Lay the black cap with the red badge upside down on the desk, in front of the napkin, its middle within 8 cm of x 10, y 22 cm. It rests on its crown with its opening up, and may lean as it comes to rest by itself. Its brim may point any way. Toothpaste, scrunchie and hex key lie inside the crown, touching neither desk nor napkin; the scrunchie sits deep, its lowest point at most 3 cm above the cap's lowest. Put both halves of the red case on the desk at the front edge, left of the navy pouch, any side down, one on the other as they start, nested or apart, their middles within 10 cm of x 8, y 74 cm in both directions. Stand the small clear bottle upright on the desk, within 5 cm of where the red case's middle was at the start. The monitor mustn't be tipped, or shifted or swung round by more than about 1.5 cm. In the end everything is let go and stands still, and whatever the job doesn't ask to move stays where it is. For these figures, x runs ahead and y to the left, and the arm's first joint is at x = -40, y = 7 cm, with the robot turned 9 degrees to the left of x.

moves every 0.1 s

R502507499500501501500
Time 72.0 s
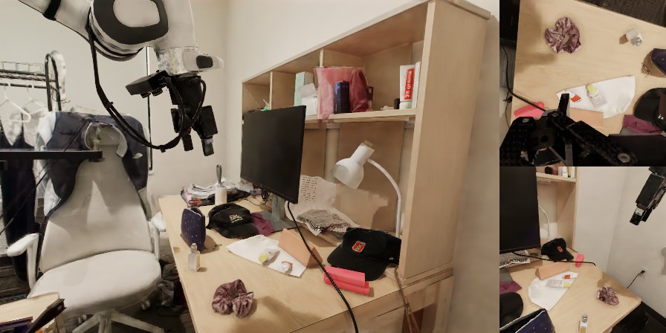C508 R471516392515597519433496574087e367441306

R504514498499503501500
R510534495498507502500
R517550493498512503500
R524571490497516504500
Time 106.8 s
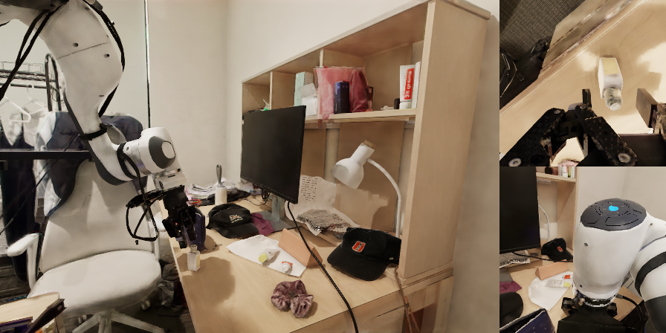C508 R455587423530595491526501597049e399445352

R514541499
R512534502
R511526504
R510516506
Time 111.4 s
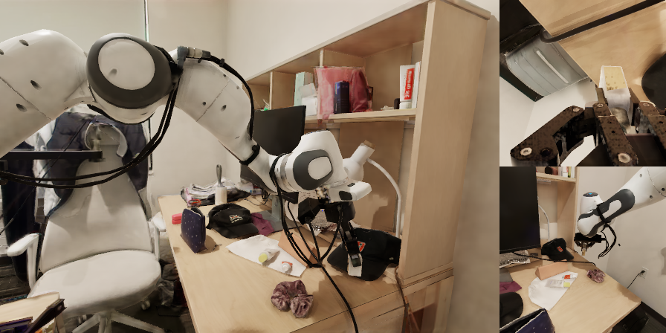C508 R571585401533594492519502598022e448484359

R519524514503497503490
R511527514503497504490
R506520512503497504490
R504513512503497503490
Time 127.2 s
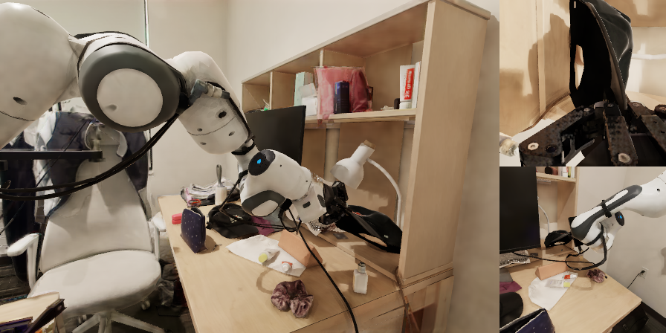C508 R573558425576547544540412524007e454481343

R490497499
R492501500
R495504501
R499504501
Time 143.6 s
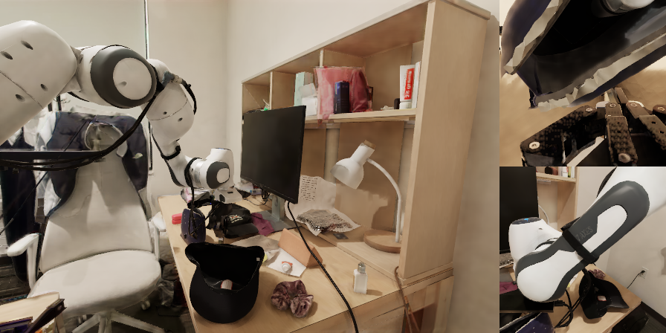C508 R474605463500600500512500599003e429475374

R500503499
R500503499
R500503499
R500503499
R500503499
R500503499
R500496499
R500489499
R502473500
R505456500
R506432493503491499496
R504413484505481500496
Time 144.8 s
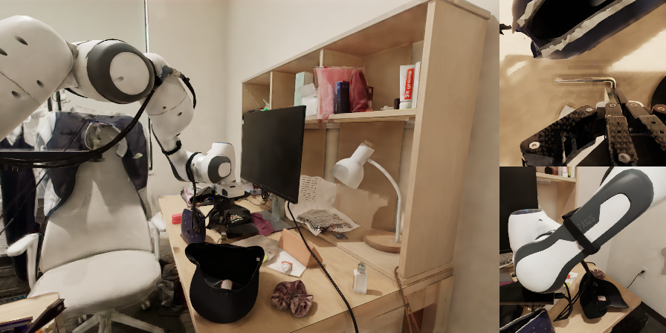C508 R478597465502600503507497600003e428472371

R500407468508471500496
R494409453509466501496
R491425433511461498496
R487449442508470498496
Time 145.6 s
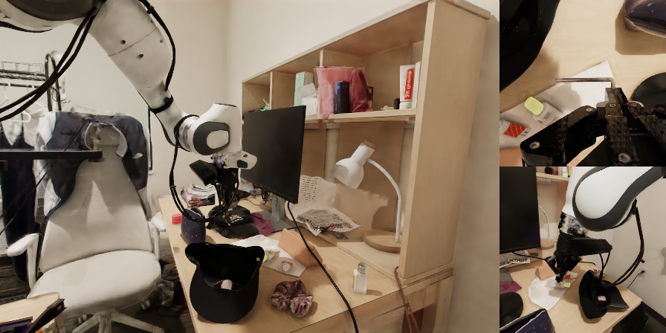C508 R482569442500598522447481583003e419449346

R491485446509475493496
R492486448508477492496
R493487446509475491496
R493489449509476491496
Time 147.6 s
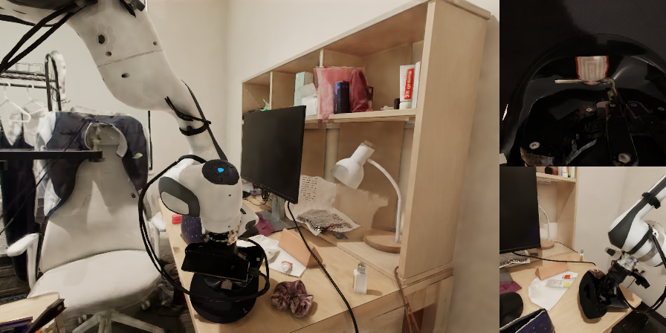C508 R482597406494588548401490508003e426450337

R505495514503502500516
R504493512503501499516
R503493511503501499515
R503493511503501499506
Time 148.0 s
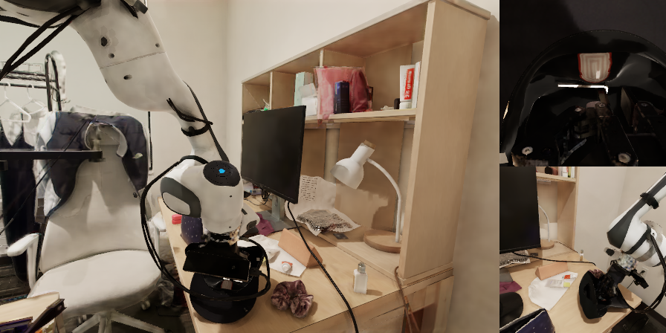C508 R482597407495587548401490508020e427451337

R502494510
R501495507
R500497503
hold
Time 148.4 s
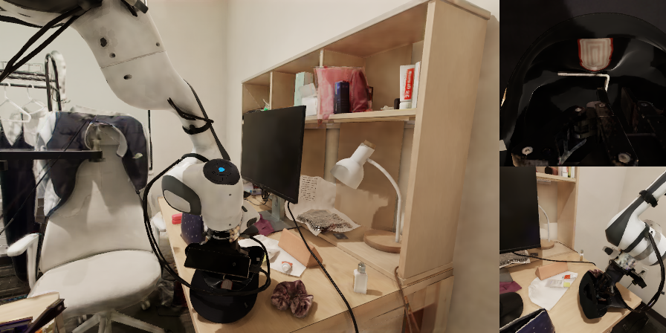C508 R483595409496586550401490508019e427451337

hold
hold
R500493495
R500487492
R501469481
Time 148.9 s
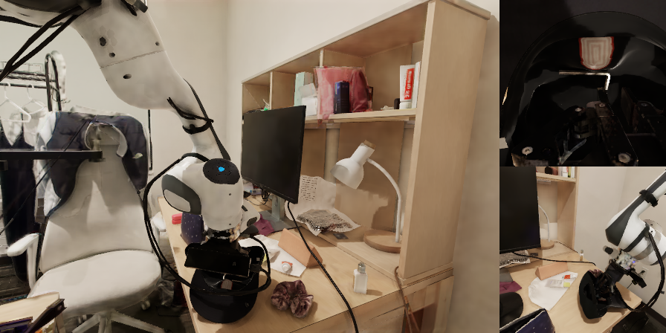C508 R483594409496586550401491508019e426450337

R501453471
R502446464499501502500
R501446459497502503500
R507463461493516507500
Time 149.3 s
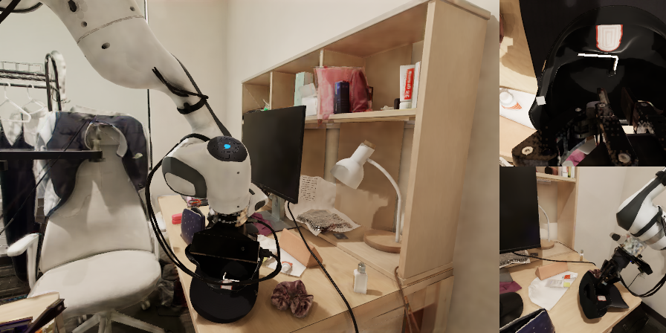C508 R489581403498586552401492511019e417445334

R513480465489530512500
R521497470486539515516
R520505477487534513516
R527510480487536513514
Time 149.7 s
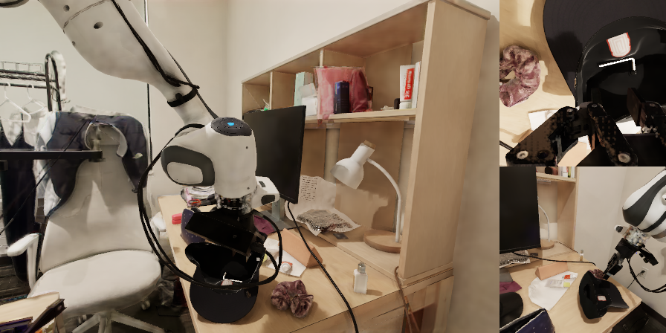C508 R495578395503590543409485539031e413443333

R526511486490530510500
R532514486489534511506
R529515488490530510506
R535517487489535511505
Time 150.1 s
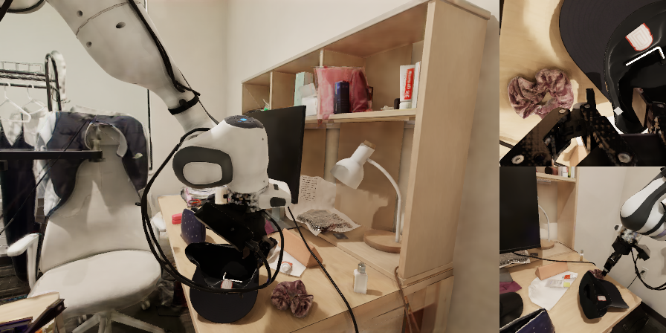C508 R503579391506594532428482567042e417445334

R530515488490531510500
R533516487488536512507
R524514488490530511507
R530515485487538513506
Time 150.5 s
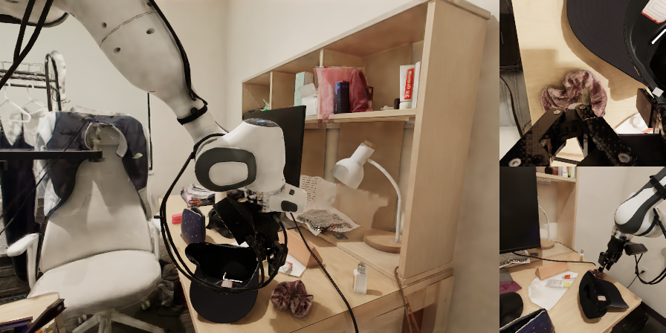C508 R513582389507598521458484589049e424449337

R532517483486540513507
R537519481485541513507
R536524482486535509507
R533528482487530506500
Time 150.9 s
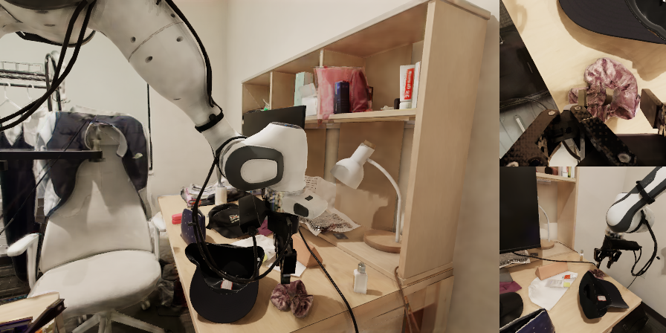C508 R522586386503599510495490599056e430454342

R524527484489523504507
R515523486490518504507
R508515488492512503506
R504508489493508503500
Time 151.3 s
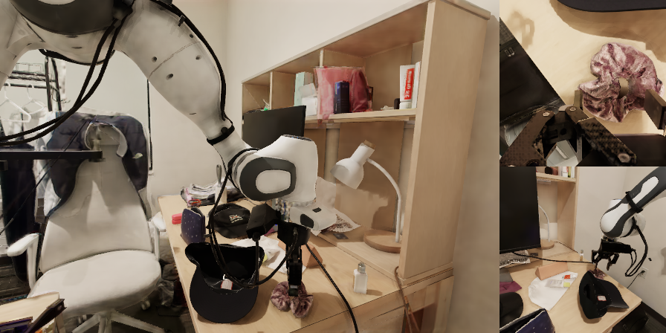C508 R527592385502600505510494599064e435459346

R501504489494505502500
R500502488494504502500
R499502487494503502500
R498502487494503502500
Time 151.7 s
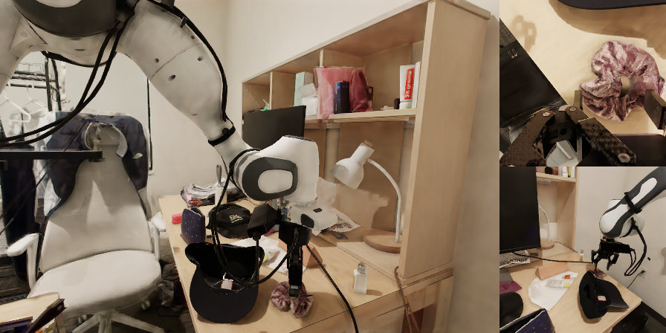C508 R527592385501600503513497599064e435460346

R499502490495502502500
R500502494497501501500
R500502497
hold
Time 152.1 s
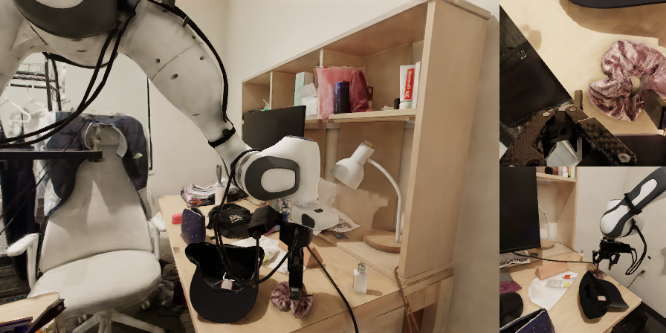C508 R527593382500600500514500599064e436460347

hold
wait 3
R500505501
R500511501
R500519501
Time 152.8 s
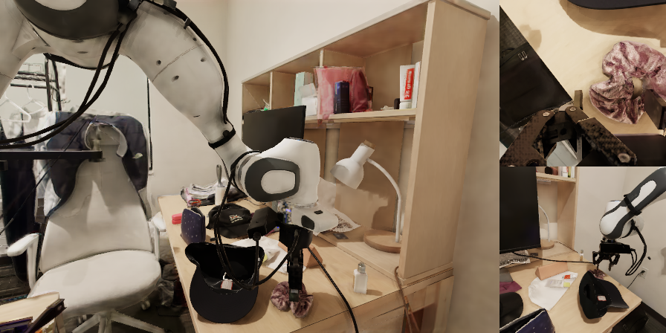C508 R526594382500600499514501599064e436461347

R501525501
R503527502
R504527503
R505521504
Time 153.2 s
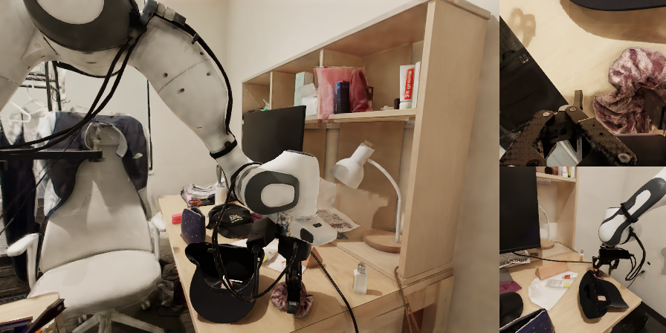C508 R526600382499600498514502599064e439464348

R505516504
R505511505
R504508505
R503505505
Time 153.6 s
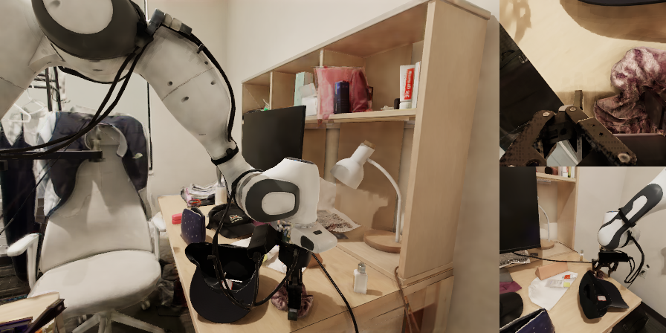C508 R526604381499600498514502599064e440466349

R503503504
R503502504
R503502504
R501502504
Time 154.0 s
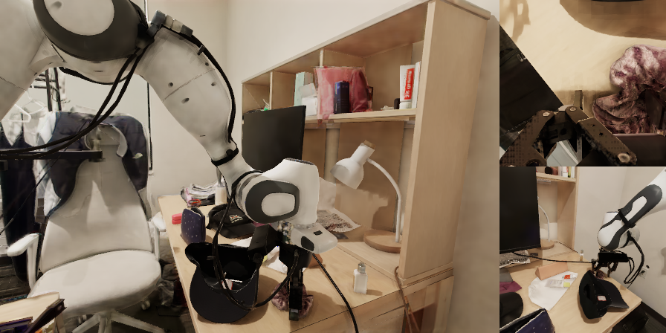C508 R527605382500600498514502599064e441466350

R500502503
R499501502
hold
hold
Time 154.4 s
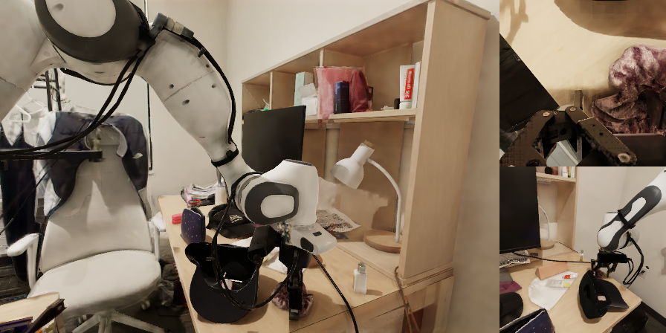C508 R527605383501600499514501599064e441467350

hold
hold
hold
hold
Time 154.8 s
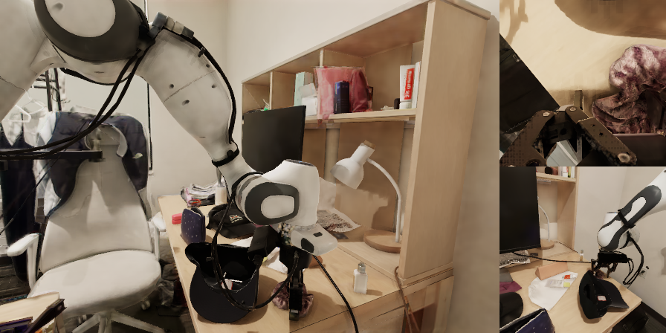C508 R527605383500600500514500599064e441467349

hold
hold
hold
hold
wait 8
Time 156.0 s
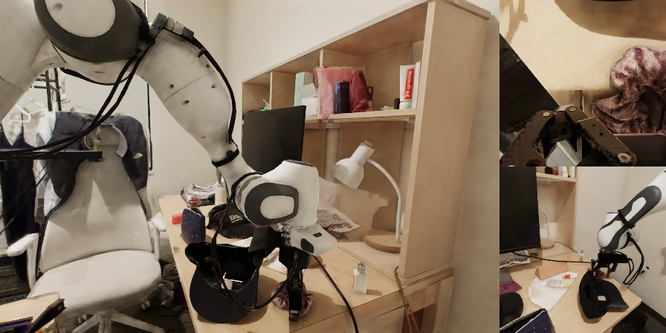C508 R527606383500600500514500599064e441467349

R499499500500501500460
R499499500500501500460
R499499500500501500460
R500500500500500500460
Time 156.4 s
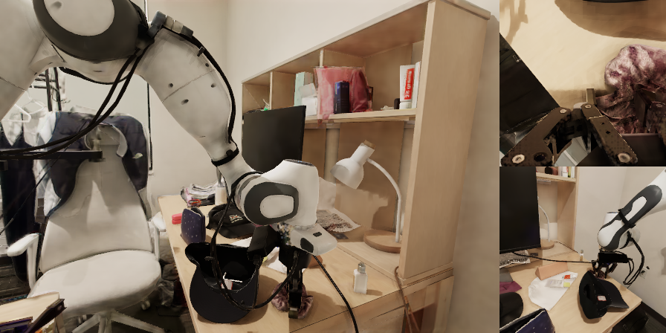C508 R527605383500600500514500599041e441466349

R500500500500500500460
R500501500500500500460
R500501500500500500460
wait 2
R501493500
R501486500
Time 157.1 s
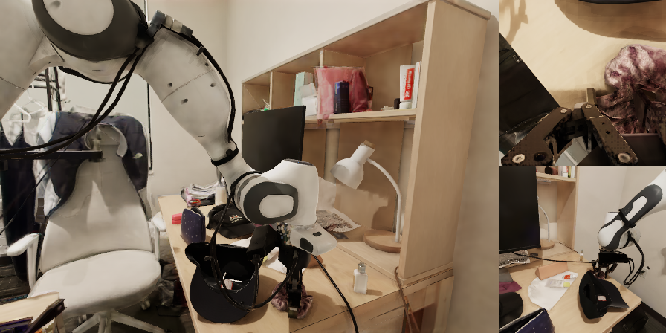C508 R527605383500600500514500599040e440466349

R499468501
R497452500
R487442500500485501490
R479438500499470501490
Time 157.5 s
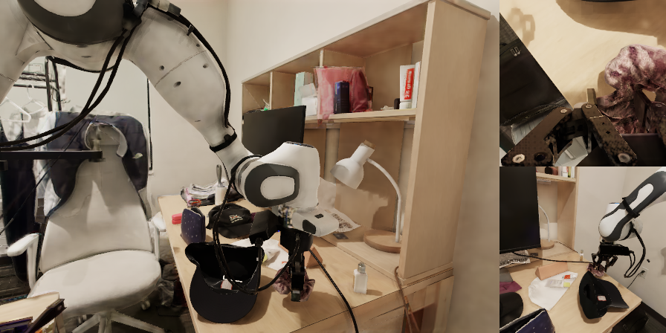C508 R528593384502600502508498600040e436461347

R462445501499455501490
R450453501499448500490
R437465501499441500490
R430474500499437499490
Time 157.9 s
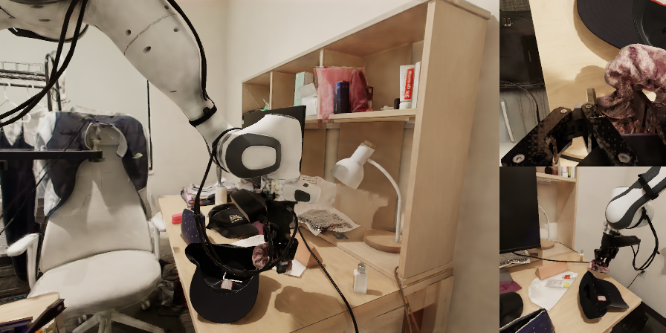C508 R517581388501600505465495593040e427452342

R431481499498439498490
R435485499499443497490
R451494498500455496490
R464501498502466496490
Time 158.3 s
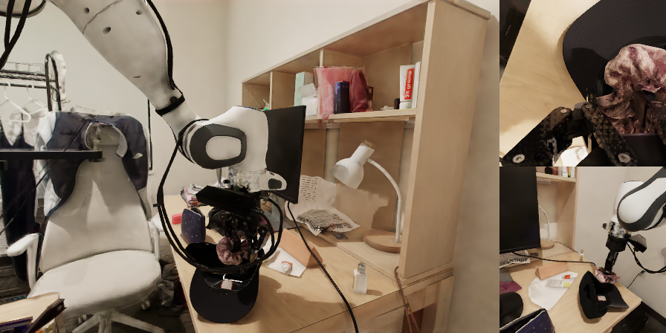C508 R496577391498600506417495555040e414444337

R480518499505480497490
R490531503508489498490
R498537508511495499490
R502538514512497499490
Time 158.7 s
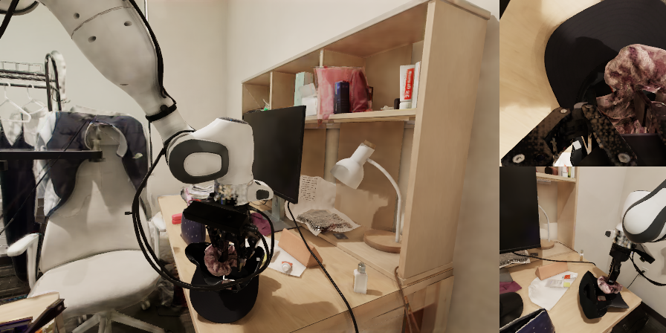C508 R490583391499599513411493544040e413444336

R505533518510498500490
R507527521508499500490
R508520521506499500490
R509515521505499500490
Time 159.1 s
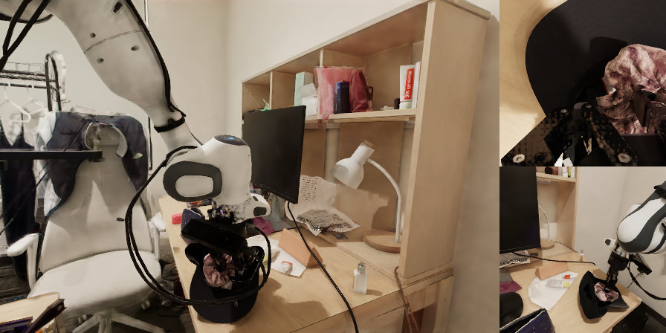C508 R489592395498598522410489543040e419447339

R510510517503499500490
R511506513
R512504510502499500521
R512503509502499500521
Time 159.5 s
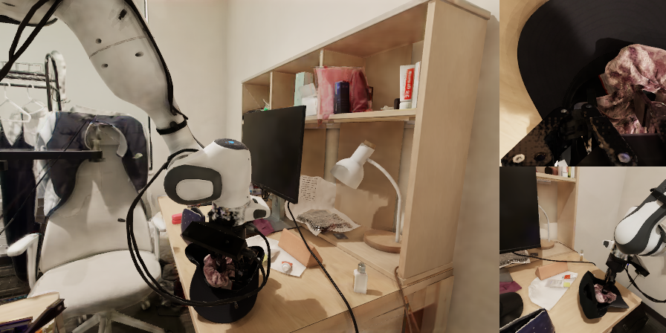C508 R489593397498597523410488542043e421448340

R511503508502499500521
R510503508502500500515
R508503507501500500506
R506503505
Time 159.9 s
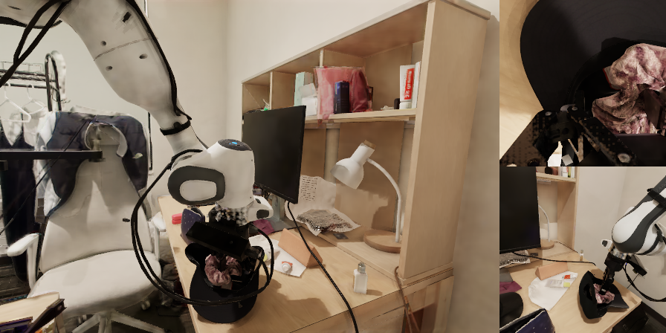C508 R490593398498597524410488542061e422448340

R503502503
hold
hold
hold
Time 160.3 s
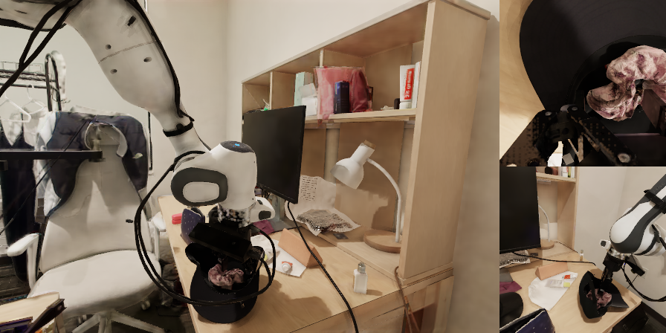C508 R492594399498597524410488542061e423449340

R500500500
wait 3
R500492498
R500485496
R499468492
R498452487
R496438486
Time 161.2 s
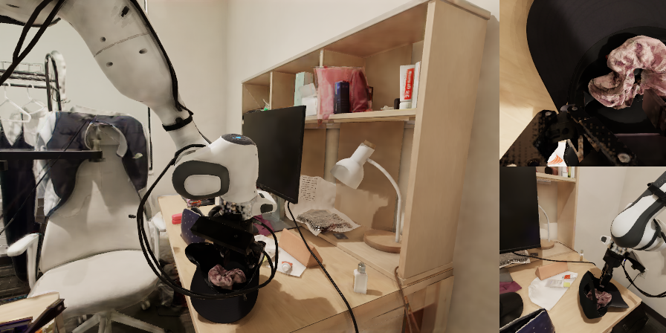C508 R493590400499597525410488542061e421448339

R495431486
R503441494497499501500
R512455503495499501500
R532476520492497501494
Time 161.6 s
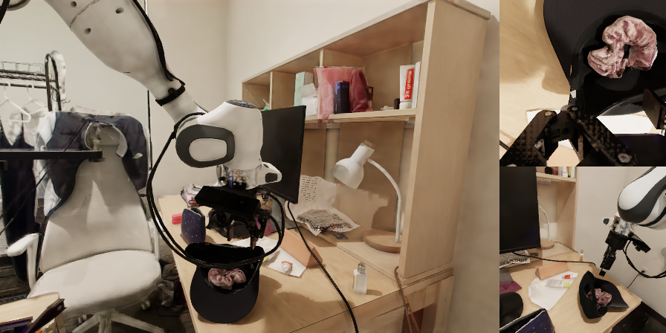C508 R496571400500597525409490539061e412444336

R549493535489496501494
R564509548487494501495
R575522556485493501500
R573539553485493501494
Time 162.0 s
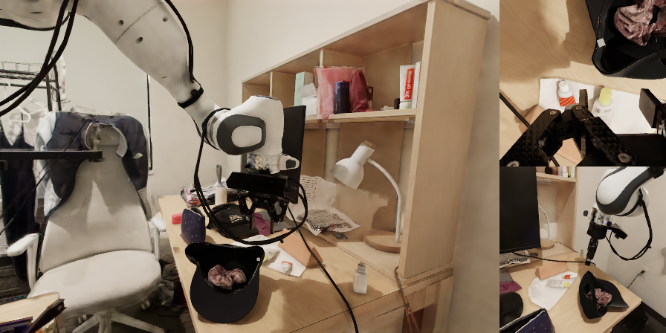C508 R511569414500599515405495532055e424451342

R569550547486494501494
R555557533488496501494
R543558523488497500500
R530544512490499500493
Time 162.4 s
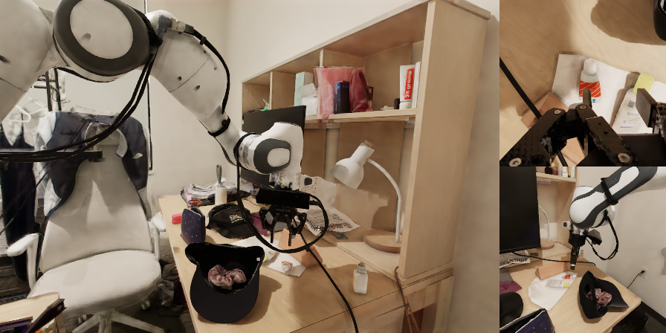C508 R525586425499600507403497525048e440468354

R521530507492500499493
R514513502493501499494
R510501498494501499500
R506495495495502499500
